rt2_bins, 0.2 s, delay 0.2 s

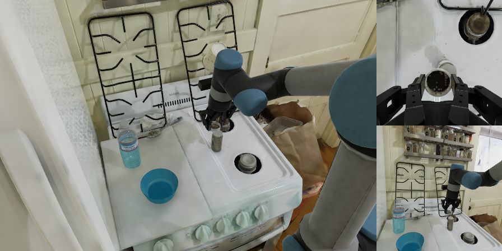R 516 69 145, 16 -2 -99, -17 -99 0, 40. Camera -51 533 815, 62 -39 -68, -53 -85 0

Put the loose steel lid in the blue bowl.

0 128 130 128 128 128 128 255
